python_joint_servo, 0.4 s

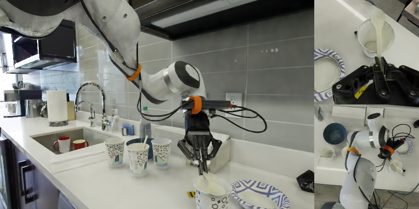R joints -2 24 -8 -98 -24 99 -44, 532 -205 115, -42 -39 -82, -68 73 0, 9. Camera 106 -423 345, 74 67 -10, 67 -74 -1
arm.servo_j([-0.035, 0.418, -0.146, -1.711, -0.427, 1.727, -0.766])
arm.gripper.move(0.009)

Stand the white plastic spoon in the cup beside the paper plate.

arm.servo_j([-0.056, 0.357, -0.143, -1.715, -0.388, 1.726, -0.794])
arm.gripper.move(0.000)
